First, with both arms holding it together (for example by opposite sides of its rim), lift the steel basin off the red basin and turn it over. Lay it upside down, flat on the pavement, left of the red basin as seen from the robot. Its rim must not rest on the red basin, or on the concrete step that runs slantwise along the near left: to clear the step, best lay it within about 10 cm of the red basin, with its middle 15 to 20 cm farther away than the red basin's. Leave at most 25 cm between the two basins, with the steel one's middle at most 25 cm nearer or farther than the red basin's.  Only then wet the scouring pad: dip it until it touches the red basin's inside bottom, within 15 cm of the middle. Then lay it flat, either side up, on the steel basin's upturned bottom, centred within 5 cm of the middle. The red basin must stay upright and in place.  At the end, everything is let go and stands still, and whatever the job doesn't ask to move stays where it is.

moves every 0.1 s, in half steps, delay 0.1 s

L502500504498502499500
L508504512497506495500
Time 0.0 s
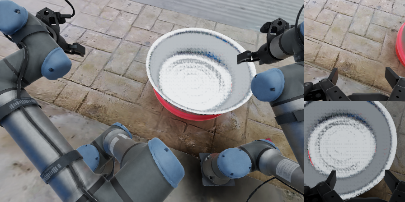C561 R603636374500589545600501498088 L418632377501588548600499500087

L515508526493514486500
L526512540488522480500
L534514553486528473500
L545518564483532467500
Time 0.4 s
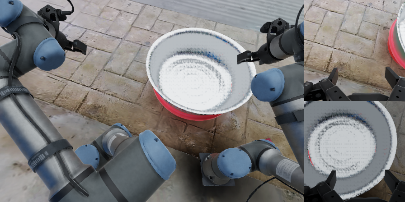C561 R603636374500589545600501498088 L422634382514589543599489491087

L551522572481536460500
L561526583479540456500
L565530590479540451500
L573536596477538446500
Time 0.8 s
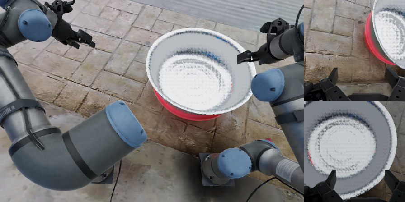C561 R603636374500589545600501498088 L430638394540587528590466474087

L578544603476534445500
L585552607477532444500
L588560609475528442500
L591570609474524444500
